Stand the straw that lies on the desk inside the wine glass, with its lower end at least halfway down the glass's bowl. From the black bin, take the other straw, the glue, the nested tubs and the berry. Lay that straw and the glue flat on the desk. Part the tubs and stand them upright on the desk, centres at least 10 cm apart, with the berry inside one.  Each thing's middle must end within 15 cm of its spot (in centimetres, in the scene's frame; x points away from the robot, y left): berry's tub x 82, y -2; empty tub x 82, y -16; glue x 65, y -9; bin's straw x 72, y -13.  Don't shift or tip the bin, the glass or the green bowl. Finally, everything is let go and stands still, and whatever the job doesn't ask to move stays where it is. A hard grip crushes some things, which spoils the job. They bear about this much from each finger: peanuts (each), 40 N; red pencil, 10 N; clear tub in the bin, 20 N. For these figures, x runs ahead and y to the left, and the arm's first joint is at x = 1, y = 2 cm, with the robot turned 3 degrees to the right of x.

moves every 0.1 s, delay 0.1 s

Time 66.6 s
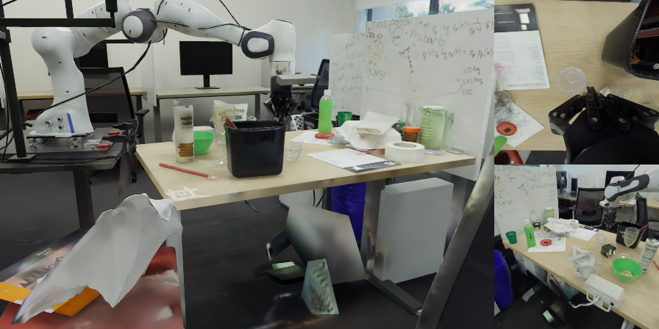C515 R527565593499600500410500456005e409479609

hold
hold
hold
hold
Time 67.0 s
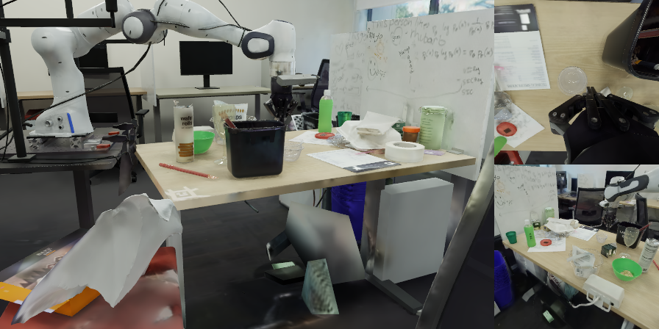C515 R527565593500600500410500456005e409480609

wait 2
R499509500500500500522
R498519499500500500522
R498527498500500500518
R500531498500500499509
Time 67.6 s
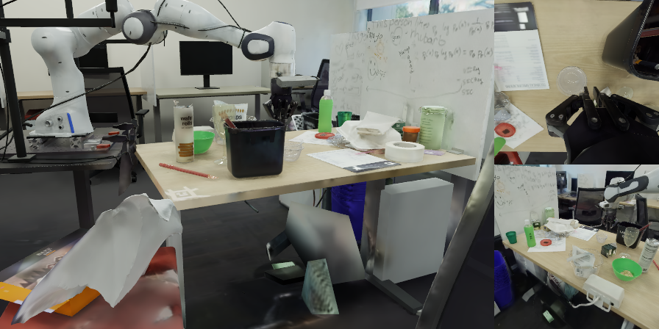C515 R526568593498600500410499456026e409481609

R502524498
R503521498
R504516498
R504514497
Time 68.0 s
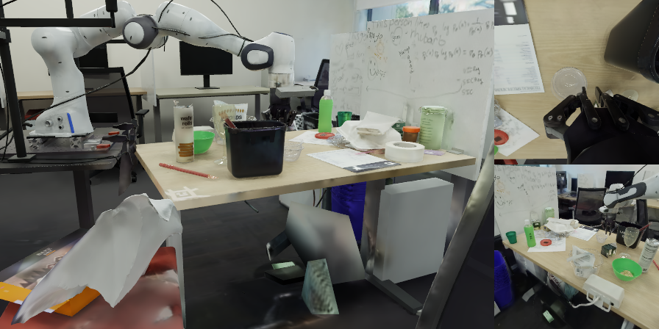C515 R525575593498600500410498456027e409485609

R505509497
R505508498
R506508498
R505508498
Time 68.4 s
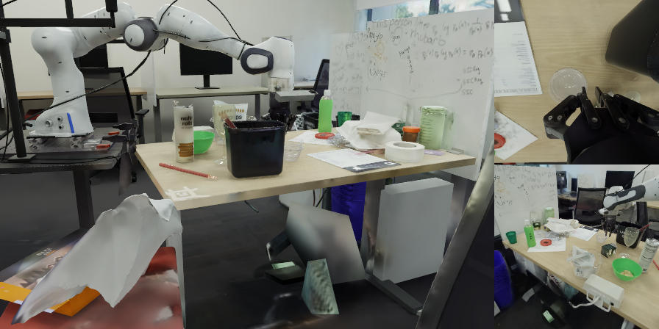C515 R525578592498600500410498456027e410487609

R506509498
R505510498
R506509498
R506506498
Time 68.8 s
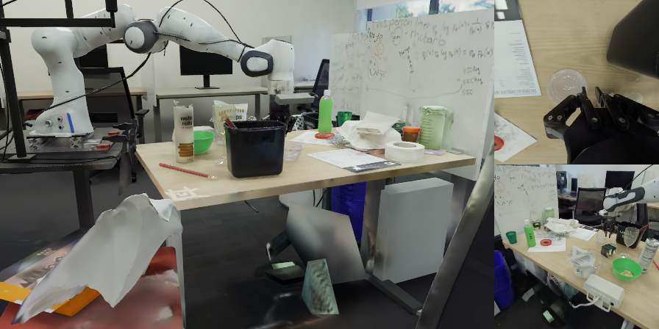C515 R525581592498600500410498456027e410488609

R506504499
R506502499
R505501499
R505500499
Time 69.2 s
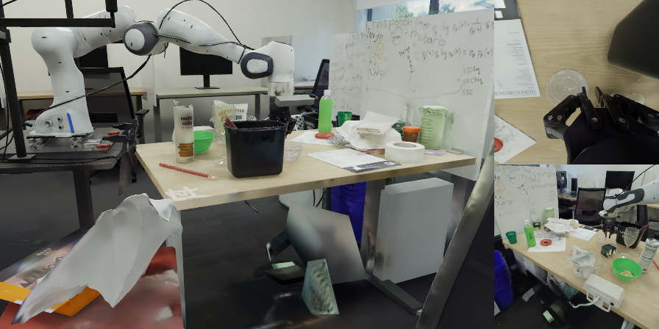C515 R525581592498600500410498456027e410489609

R505501499
R503501499
R502501499
hold
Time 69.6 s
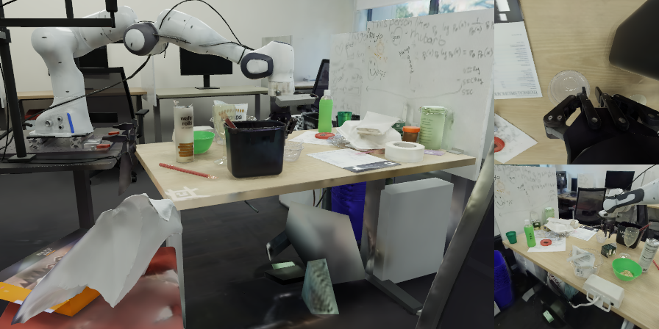C515 R527581592500600500410500456027e410489609

hold
hold
hold
R499500500500500500484
R499500500500500500484
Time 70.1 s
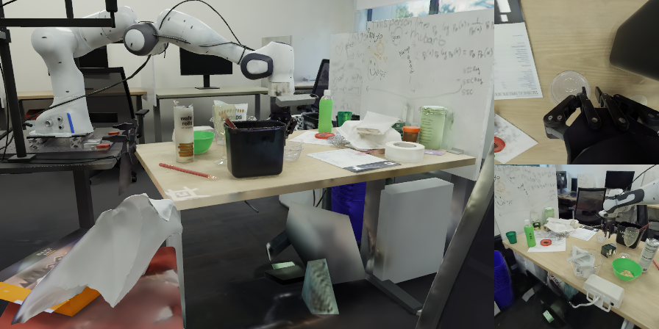C515 R527581592500600500410500456023e410490609

R499500501500500500487
hold
R498500501
R498499501
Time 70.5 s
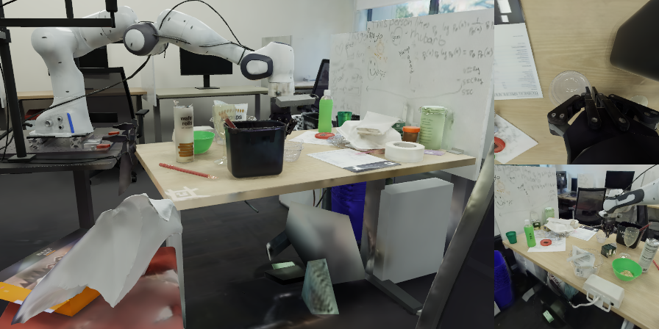C515 R527582592501600500410500456010e410490609

R498498501
R498497501e500500500
R499497501e500500500
R499496500e500500500
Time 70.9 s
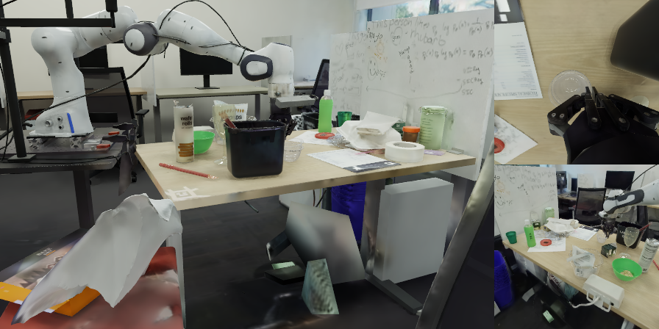C515 R527582592501600500410500456010e410489609

R499497500
R498499500
hold
hold
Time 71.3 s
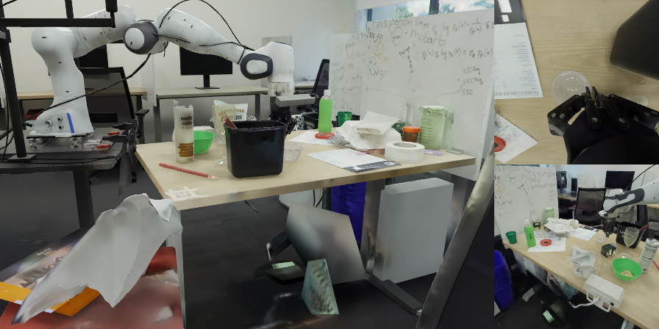C515 R527581592500600500410500456010e410488609

hold
R500500499500500501506e500506500
R500500499500500500506e500506500
R500500500500500500505
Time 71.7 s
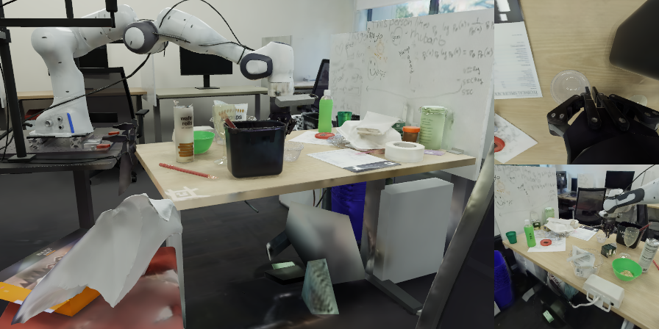C515 R526582592500600500410500456017e410488609

R501500500e500506500
Re500506500
hold
hold
hold
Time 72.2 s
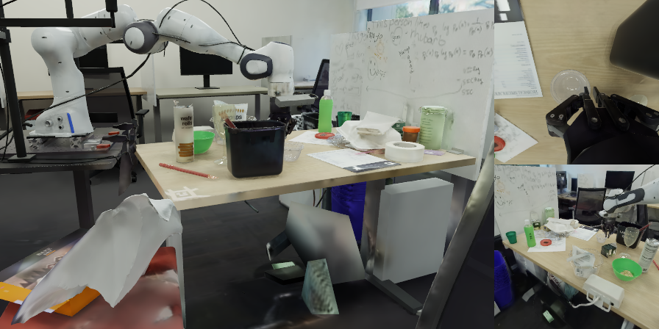C515 R526582592500600500410500456017e410488609

hold
hold
R500500499500500501493
R500500500500500500493
R502501500500500500495
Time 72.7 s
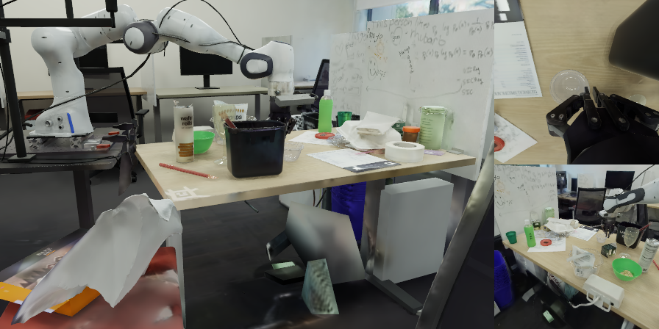C515 R526581592499600500410500456009e410488609

R502503500e500505501
R501503500
R501503500
R501502500
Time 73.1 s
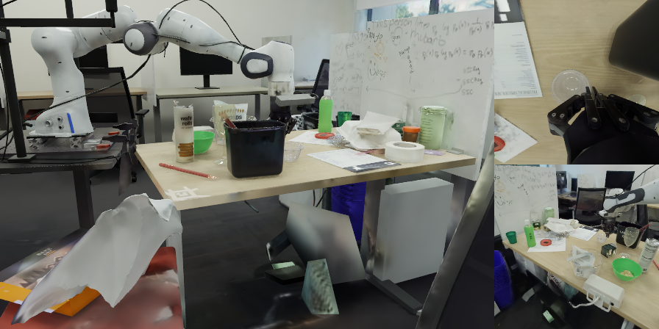C515 R526581592499600500410500456010e410489609

hold
hold
hold
hold
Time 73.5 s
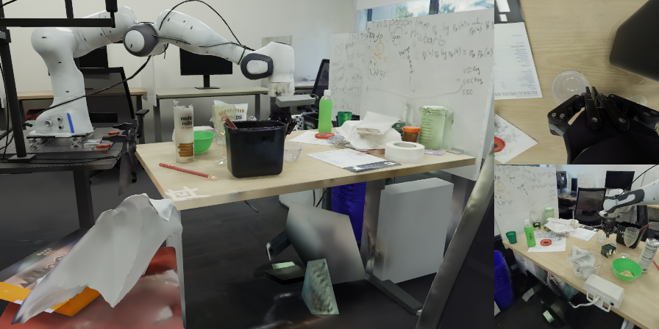C515 R527582592500600500410500456010e410490609

hold
hold
hold
hold
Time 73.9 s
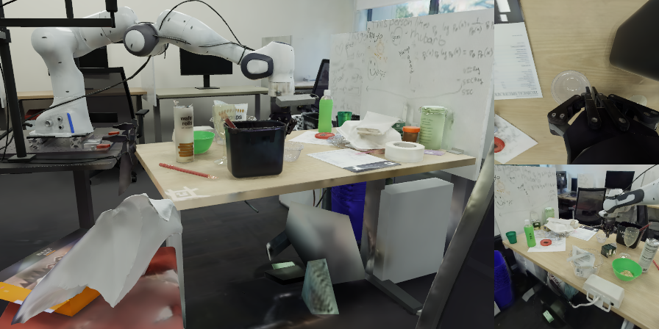C515 R527581592500600500410500456010e410490609

R499500500500500500506
R499500500500500500506
hold
hold
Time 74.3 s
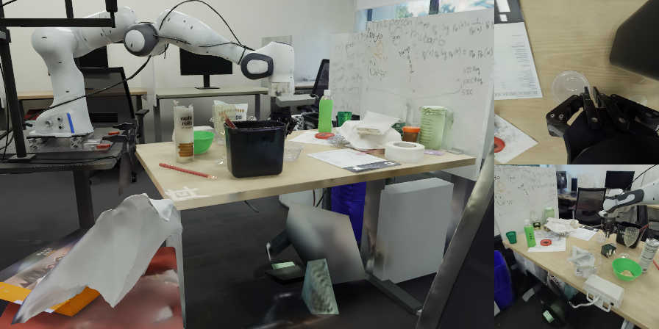C515 R527581592500600500410500456016e410490609

hold
hold
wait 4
R501498500500500500493
R501498500500500499493
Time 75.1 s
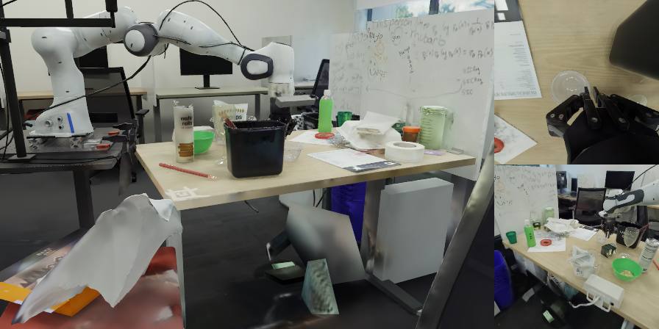C515 R526582592499600500410499456014e410490609

R501498500500500499495e500497500
hold
hold
hold
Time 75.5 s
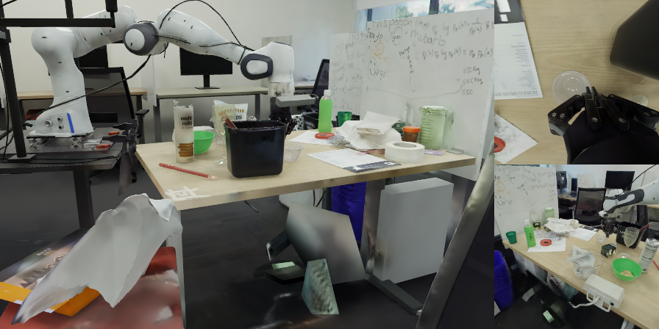C515 R527581592500600500410500456008e410489609

hold
hold
hold
hold
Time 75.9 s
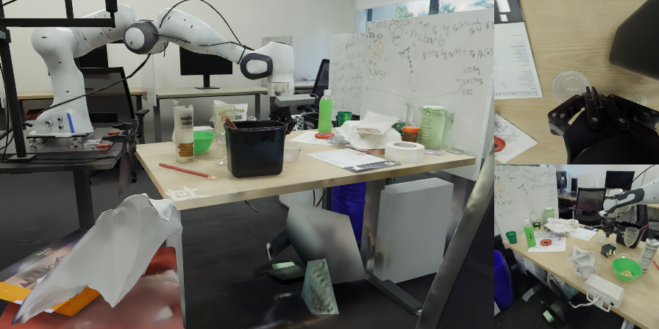C515 R526581592500600500410500456008e410488609

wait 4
R500500500500500500507
R500500500500500500507
R500500500500500500505
hold
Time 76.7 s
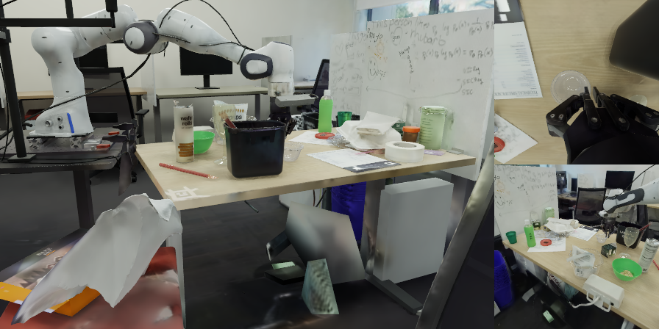C515 R526582592500600500410500456016e410488609

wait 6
R500500500500500500493
R500500500500500500493
R500500500500500500495
hold
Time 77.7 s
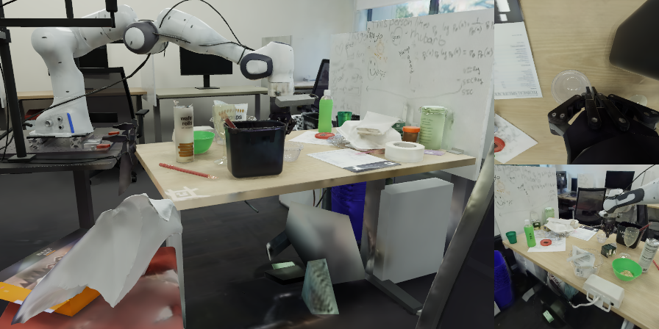C515 R526582592500600500410500456008e410488609

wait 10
R500500500500500500506
R500500500500500500506
R500500500500500500505
hold
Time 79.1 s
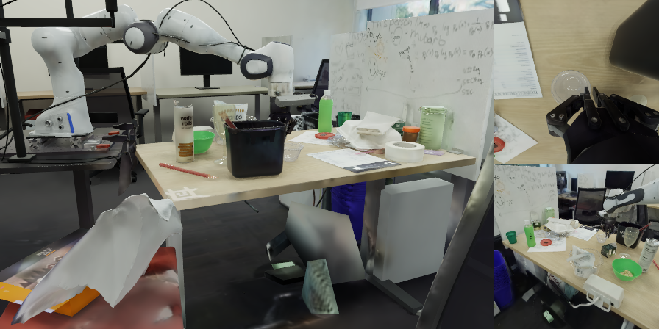C515 R526582592500600500410500456015e410488609

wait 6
R500500500500500500493
R500500500500500500493
R500500500500500500495
hold
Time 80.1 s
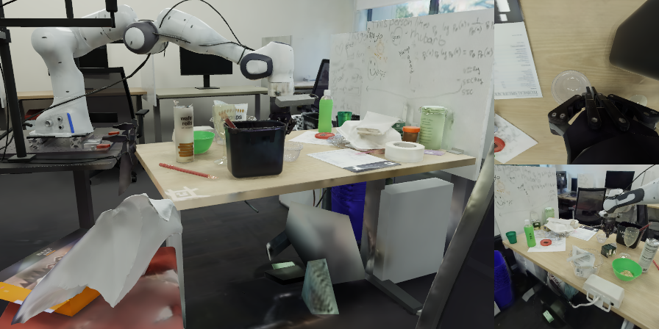C515 R526582592500600500410500456008e410488609

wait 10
R500500500500500500506
R500500500500500500506
hold
hold
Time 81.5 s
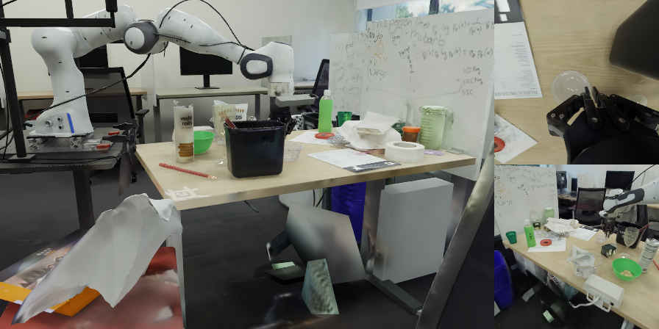C515 R526582592500600500410500456014e410488609

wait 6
R500500500500500500493
R500500500500500500493
R500500500500500500495
hold
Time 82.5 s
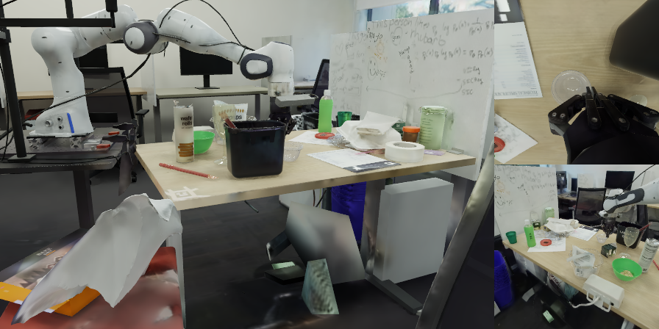C515 R526582592500600500410500456007e410488609

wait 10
R500495500
R500491500
R500484500
R499479500
R498472501
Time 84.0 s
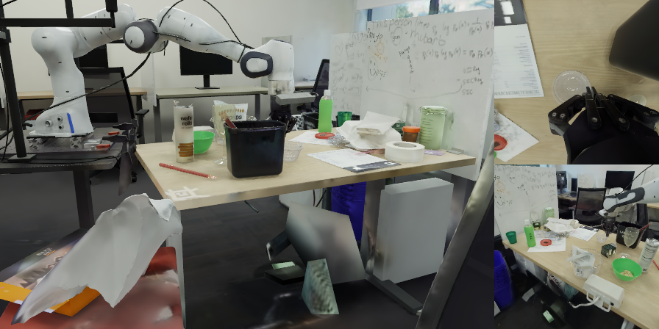C515 R527578592501600500410501456007e410486609

R496467501
R494464502
R493462502
R492473502501500503500
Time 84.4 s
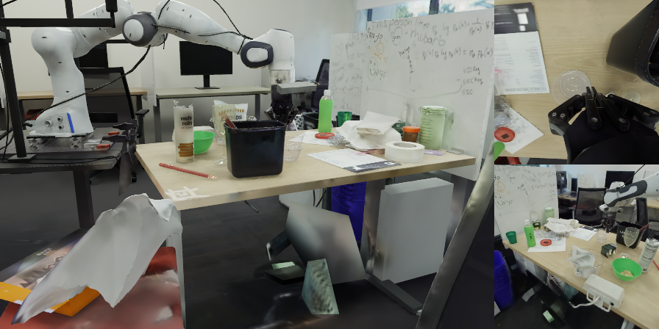C515 R528569592503600500410502456007e409481609

R492485502501500503500
R493495502501500503500
R493501502
R494502502
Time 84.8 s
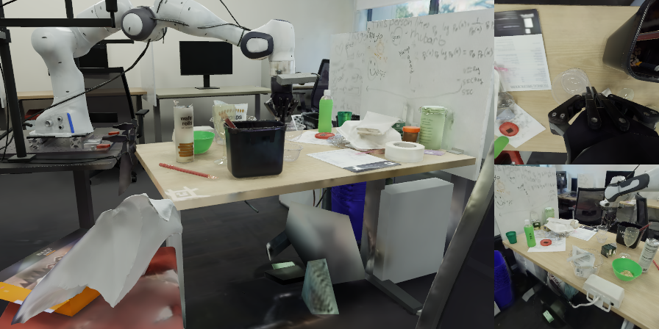C515 R527564592501600500410501456007e409478609

R496501501
R498499501
hold
R501498501
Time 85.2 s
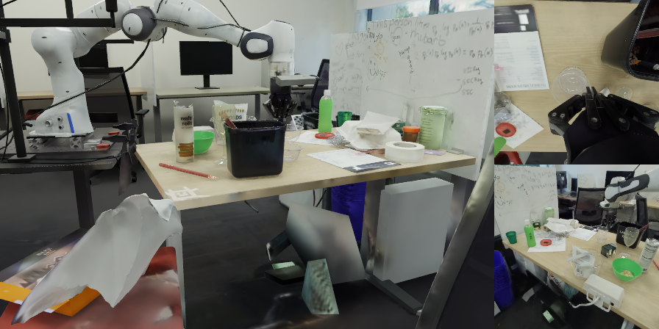C515 R526565592500600500410500456007e409478609

R501498500
R501498500
hold
hold
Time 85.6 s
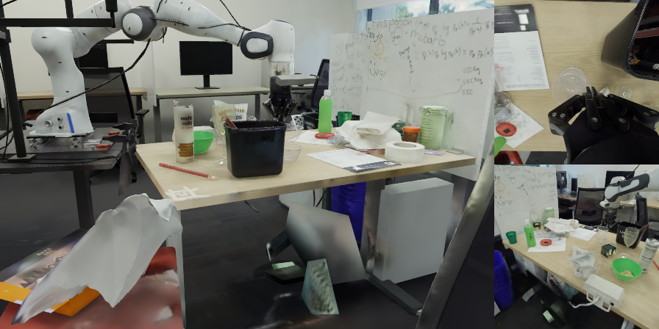C515 R526565592500600500410500456007e409477609

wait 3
R500501515
R498501530
R496501542
R495500548
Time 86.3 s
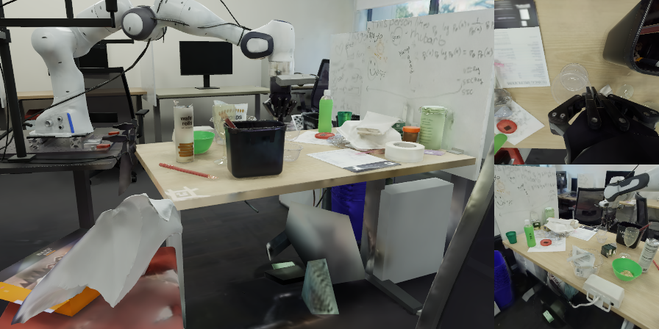C515 R526565598499600502411500454007e409476611

R494500550
R493500548498503499500
R492501546498503499500
R492501545498503499500
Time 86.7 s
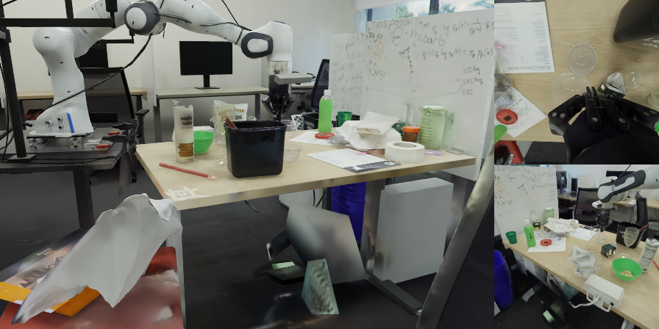C515 R525564614499600502411500454007e408471617

R492501543498503499500
R492501543498503499500
R493501544498503499500
R493501543497503498500
